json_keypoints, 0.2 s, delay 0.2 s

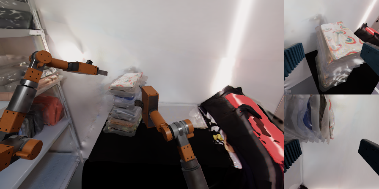R 660 1 335, 96 28 1, -1 0 100, 88. L 782 237 416, 70 -59 -40, -59 -80 13, 88. Base. Camera 49 -3 632, 90 0 -43, 0 -100 0
{"right": {"points": [544.8, -32.3, 334.4, 660.4, 1.2, 281.0, 659.8, 1.1, 389.0]}, "left": {"points": [697.6, 307.9, 463.5, 750.1, 194.5, 422.5, 813.9, 280.5, 408.5]}, "base": [0.0, 0.0, 0.000]}

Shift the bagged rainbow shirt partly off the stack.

{"right": {"points": [544.8, -32.3, 334.6, 660.3, 1.3, 281.2, 659.8, 1.0, 389.2]}, "left": {"points": [697.5, 307.8, 463.3, 750.1, 194.2, 422.6, 813.9, 280.2, 408.5]}, "base": [20.0, 1.5, 0.000]}
